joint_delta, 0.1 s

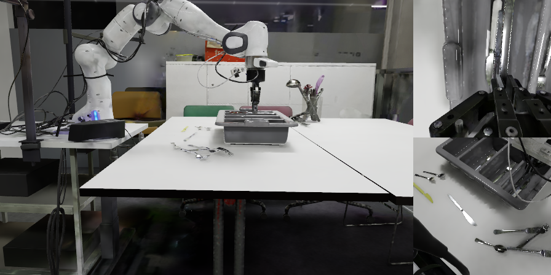R joints -8 46 -10 -74 9 120 -20, 725 -188 143, 0 0 -100, -2 100 0, 10. Camera 607 -1456 266, -6 98 -18, 100 6 0

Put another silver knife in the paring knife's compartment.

R499527502492504535497490
